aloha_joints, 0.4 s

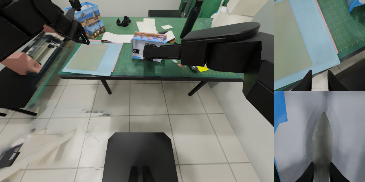R joints -75 9 109 -57 -31 -5 53, 775 -68 34, 78 -16 -61, 59 -12 80, 21. L joints 68 -54 -61 98 76 10 -73, 628 267 205, 44 -24 -87, -48 -88 0, 22. Torso joints 106. Base. Camera 216 26 438, 51 0 -86, 0 -100 0
[1.181, -0.949, -1.057, 1.709, 1.329, 0.173, -1.267, 0.22, -1.305, 0.164, 1.899, -0.991, -0.539, -0.090, 0.926, 0.21, 0.106, 0.000, 0.000, 0.000]

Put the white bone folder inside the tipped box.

[1.181, -0.949, -1.057, 1.709, 1.329, 0.173, -1.267, 0.22, -1.298, 0.164, 1.899, -0.990, -0.542, -0.090, 0.925, 0.14, 0.106, 0.000, 0.000, 0.000]
